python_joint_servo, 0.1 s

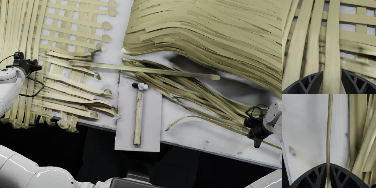R joints 20 -46 -88 -76 56 -6 46, 317 -439 48, -23 8 -97, 96 -14 -24, 3. L joints 20 -14 27 -67 -105 8 -3, 444 591 40, 60 13 -79, 21 -98 0, 35. Camera 157 13 1246, 20 4 -98, 21 -98 0
right.servo_j([0.344, -0.806, -1.541, -1.334, 0.969, -0.098, 0.810])
right.gripper.move(0.003)
left.servo_j([0.354, -0.246, 0.467, -1.161, -1.831, 0.132, -0.046])
left.gripper.move(0.035)

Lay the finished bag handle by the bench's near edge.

right.servo_j([0.311, -0.810, -1.528, -1.316, 0.971, -0.105, 0.796])
right.gripper.move(0.000)
left.servo_j([0.376, -0.275, 0.472, -1.129, -1.847, 0.120, -0.057])
